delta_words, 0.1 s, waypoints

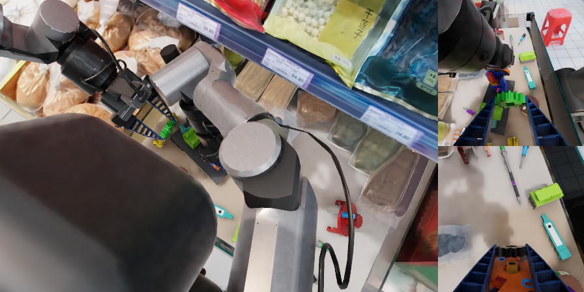R 38 780 230, 36 86 -36, -70 0 -71, 43. L -117 682 279, 71 56 -42, -54 5 -84, 43. Camera 886, 0 94 33, 100 0 0

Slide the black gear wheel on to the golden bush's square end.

R left 6 down 2 away 5 tipaway 1 tipleft 1 close 43 L right 0 tipaway 0 close 43
